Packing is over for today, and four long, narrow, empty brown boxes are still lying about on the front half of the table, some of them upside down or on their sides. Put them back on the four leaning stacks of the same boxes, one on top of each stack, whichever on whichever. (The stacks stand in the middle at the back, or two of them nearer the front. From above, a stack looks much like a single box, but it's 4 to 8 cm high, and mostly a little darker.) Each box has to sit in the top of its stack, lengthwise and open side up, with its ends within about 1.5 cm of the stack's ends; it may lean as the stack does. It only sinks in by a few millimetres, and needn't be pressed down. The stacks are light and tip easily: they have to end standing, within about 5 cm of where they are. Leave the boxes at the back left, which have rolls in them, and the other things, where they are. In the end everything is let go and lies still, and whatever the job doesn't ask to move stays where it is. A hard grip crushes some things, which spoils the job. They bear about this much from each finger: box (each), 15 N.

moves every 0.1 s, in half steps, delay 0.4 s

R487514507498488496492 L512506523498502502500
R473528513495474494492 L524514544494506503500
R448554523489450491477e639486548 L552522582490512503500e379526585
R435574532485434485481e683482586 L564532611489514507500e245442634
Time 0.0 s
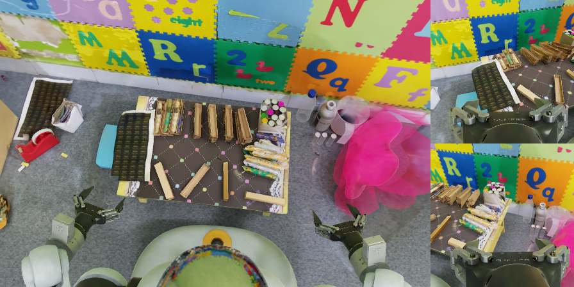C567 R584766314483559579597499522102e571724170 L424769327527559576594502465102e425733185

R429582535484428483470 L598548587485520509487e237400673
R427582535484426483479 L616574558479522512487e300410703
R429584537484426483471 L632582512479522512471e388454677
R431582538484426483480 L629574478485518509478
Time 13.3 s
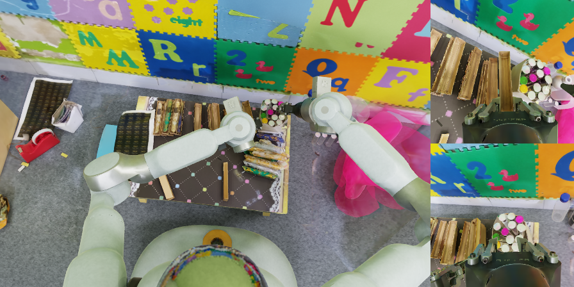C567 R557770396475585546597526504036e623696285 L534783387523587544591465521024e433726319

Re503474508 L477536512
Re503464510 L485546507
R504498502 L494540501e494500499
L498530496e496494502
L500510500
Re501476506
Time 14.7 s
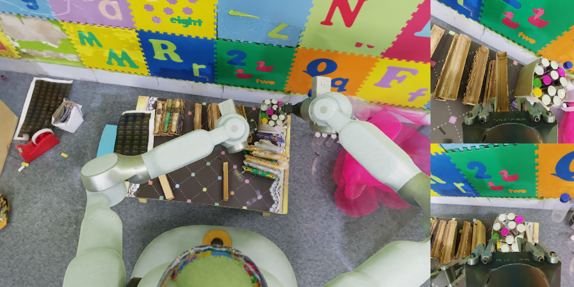C567 R557770396475585546597526505036e623689288 L531792389523587543591465521039e430725319

R370550502 L461476401501520514500
R374554502 L455492386502526518500
R376552503 L448506376500528522495
R378550503 L448506376502528522495
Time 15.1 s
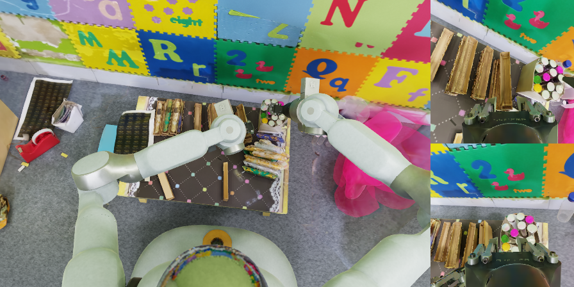C567 R543775398475585547597526504036e617689295 L525785381521588542593469519039e424723318

R396544504 L450504376502528520494
R414538502e435542532 L450506374500528520500e464472497
R446526503e455534518 L458504393500524518500e474466506
R460516502 L462500415501520516500
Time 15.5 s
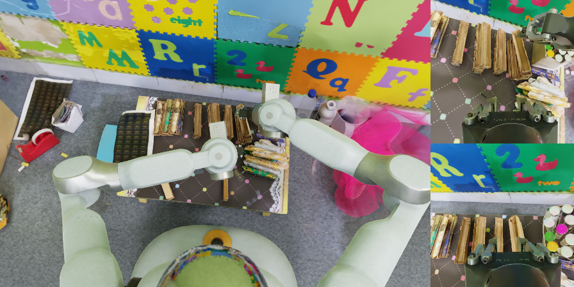C567 R518784399475585546596526504036e604696307 L514785358515591540599483502036e414720316

R484506503 L477500444501514510500
R494500501 L487500463501510506500e497468516
L493498485e499472516
L497498494
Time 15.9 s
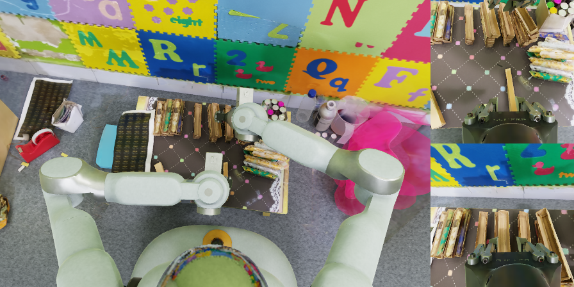C567 R505790399475585545596526504036e594702312 L504786337508592538599497486033e408716316

R498498502
R498498502
hold
hold
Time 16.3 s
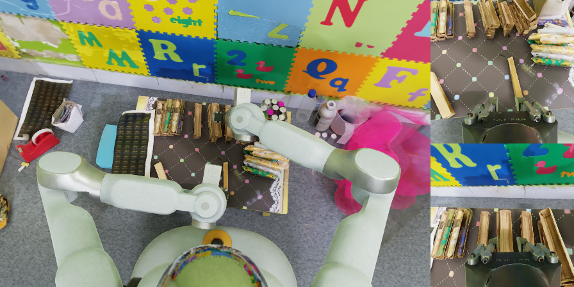C567 R505790399475586545596526504036e593703312 L502787332507592538598500482033e407712317

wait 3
R495514509
R492526517
R491534515500502500495 Le506462520
R493534513500502498495 Le509450527
R493526509498500500494 L498496504
R497516506498500500494
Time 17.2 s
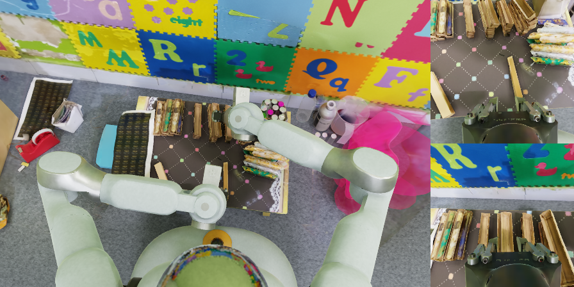C567 R503792402475585546597526505036e591703313 L502787332508592538598500482033e408711318

R502510502500500500494 Le508464517
R498506498500500500494 Le508462519
R500504496498500500494 L498498504
R498502498498500500494
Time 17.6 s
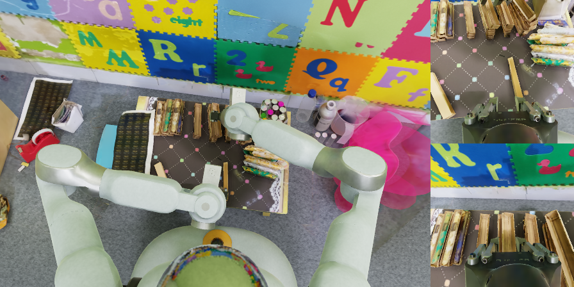C567 R503797404476585546597525503029e587705314 L502786332507592538598500482033e408706320

R500502498500500500495
hold
R498496500
R496492502500500496500
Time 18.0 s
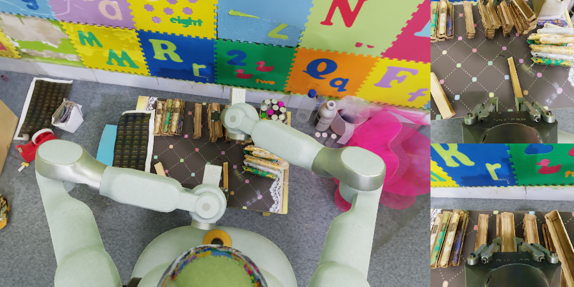C567 R502797404476585546597525504022e587705314 L502786332507592538598500482033e409704322

R492494503 Le510460517
R484494503 Le514450521
R494500503 L495498509
R498502502
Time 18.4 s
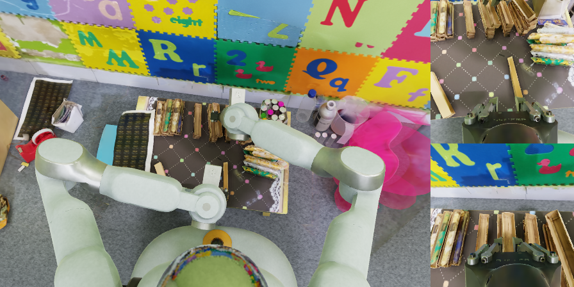C567 R502797404478586546597524503019e586705315 L502786332507592538598500482033e410702323

Le511466513
Le511464513
R498502498500498502511 L498498504
R498500498500498502511
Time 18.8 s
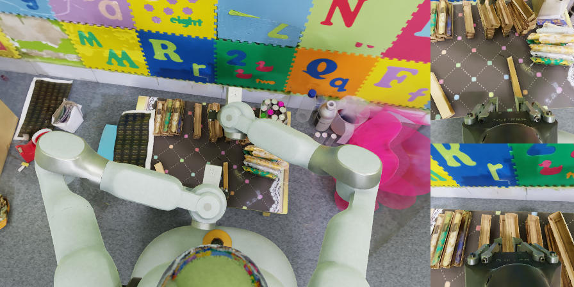C567 R501796404478586546597523504019e585705316 L502786332508592538598500481033e411697325

R502502500500500500517 Le515458515
R502500500500500500511 Le520450518
R502500498500500500507 L497498506
hold
